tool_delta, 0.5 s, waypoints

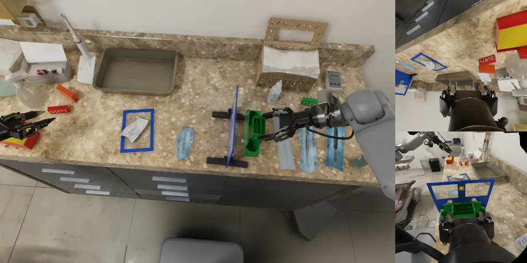R 196 707 351, -77 63 10, 13 0 99, 66. L -488 679 382, 49 53 69, -84 8 53, 50. Camera 821, 0 90 43, 100 0 0

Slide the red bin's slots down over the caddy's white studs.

R500500500500500500458 L585640420463513484499
